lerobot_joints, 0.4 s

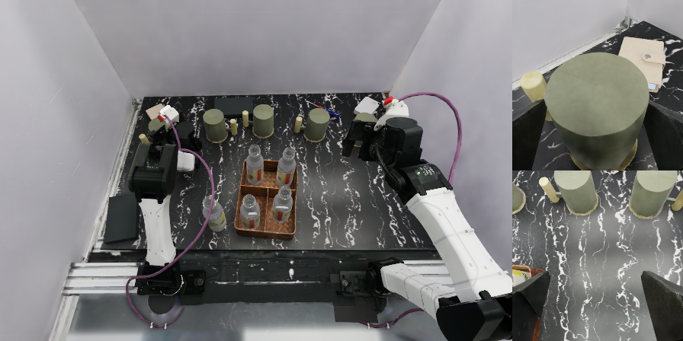R joints 12 63 60 -26 8 12, 343 -249 258, 89 3 -46, -2 -100 -9, 90. L joints -5 129 67 62 -58 2, 522 412 87, 59 81 -2, 81 -59 -3, 91. Camera -98 44 853, 50 1 -86, 1 -100 -1
{"right_j1.pos": 12.4, "right_j2.pos": 62.7, "right_j3.pos": 60.4, "right_j4.pos": -25.9, "right_j5.pos": 8.4, "right_j6.pos": 11.6, "right_grip.pos": 99, "left_j1.pos": -4.7, "left_j2.pos": 128.7, "left_j3.pos": 66.5, "left_j4.pos": 62.2, "left_j5.pos": -57.6, "left_j6.pos": 1.9, "left_grip.pos": 100}

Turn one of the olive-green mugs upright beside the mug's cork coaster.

{"right_j1.pos": 12.4, "right_j2.pos": 62.7, "right_j3.pos": 60.4, "right_j4.pos": -25.9, "right_j5.pos": 8.4, "right_j6.pos": 11.6, "right_grip.pos": 99, "left_j1.pos": -4.1, "left_j2.pos": 130.2, "left_j3.pos": 67.3, "left_j4.pos": 63.4, "left_j5.pos": -55.5, "left_j6.pos": 2.0, "left_grip.pos": 100}
